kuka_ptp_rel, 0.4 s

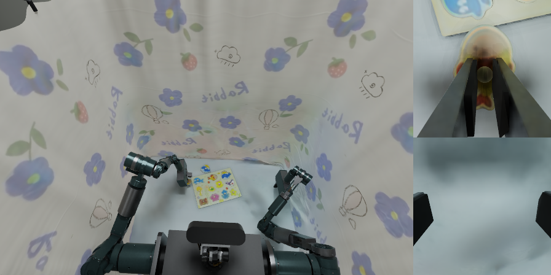R joints -68 105 121 -115 -27 127 48, 422 -405 77, -4 5 -100, -100 0 4, 80. L joints -43 111 94 -97 -41 -39 -77, 487 184 62, 1 -14 -99, -99 -12 0, 11. Camera -71 21 1251, 62 3 -79, 5 -100 0

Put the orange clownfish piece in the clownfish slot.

R: GRIP(79.9)
L: PTP_REL {A1 9.44, A2 1.94, A3 -8.68, A4 24.38, A5 23.65, A6 -7.44, A7 -37.45}
L: GRIP(0.0)
